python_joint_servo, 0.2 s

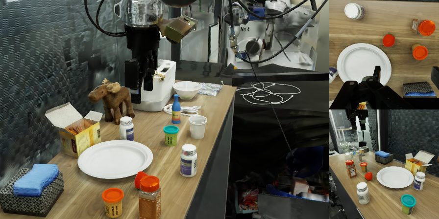R joints -2 -10 5 -113 -1 105 6, 515 22 275, 3 -1 -100, 5 100 -1, 73. Camera 286 742 569, 22 -89 -40, -97 -24 0
arm.servo_j([-0.035, -0.179, 0.083, -1.969, -0.016, 1.831, 0.103])
arm.gripper.move(0.073)

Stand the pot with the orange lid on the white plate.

arm.servo_j([0.002, -0.037, 0.142, -1.993, -0.019, 1.996, 0.223])
